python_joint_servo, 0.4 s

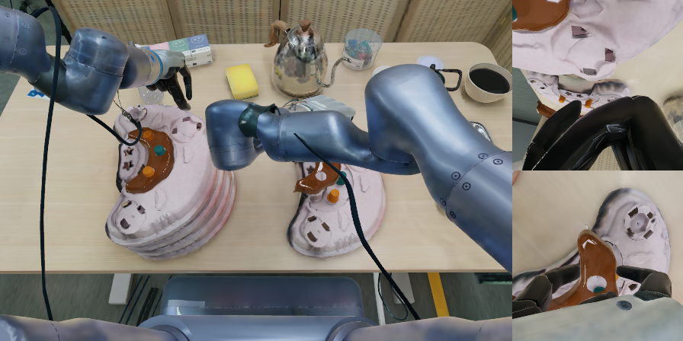R joints 94 -120 46 -52 27 104 -64, 434 -109 122, 7 8 -99, 77 -64 0, 38, tips 1 96 117, -10 126 142, -19 80 94, -33 81 77, -49 81 65. L joints -75 -64 -18 -97 -33 43 59, 474 149 187, -14 -54 -83, 98 4 -20, 30, tips 14 94 114, 36 120 138, 34 77 90, 45 78 69, 61 79 61. Camera 4 4 700, 52 1 -86, 1 -100 -1
right.servo_j([1.633, -2.088, 0.805, -0.910, 0.474, 1.814, -1.114])
right.gripper.move(0.038)
right.move_thumb(0.001, 0.096, 0.117)
right.move_index(-0.010, 0.126, 0.142)
right.move_middle(-0.019, 0.080, 0.094)
right.move_ring(-0.033, 0.081, 0.077)
right.move_little(-0.049, 0.081, 0.065)
left.servo_j([-1.306, -1.121, -0.310, -1.700, -0.567, 0.756, 1.036])
left.gripper.move(0.030)
left.move_thumb(0.014, 0.094, 0.114)
left.move_index(0.036, 0.120, 0.138)
left.move_middle(0.034, 0.077, 0.090)
left.move_ring(0.045, 0.078, 0.069)
left.move_little(0.061, 0.079, 0.061)

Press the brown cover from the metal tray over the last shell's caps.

right.servo_j([1.614, -2.088, 0.777, -0.915, 0.469, 1.806, -1.114])
right.gripper.move(0.000)
right.move_index(-0.010, 0.127, 0.142)
left.gripper.move(0.036)
left.move_thumb(0.014, 0.095, 0.113)
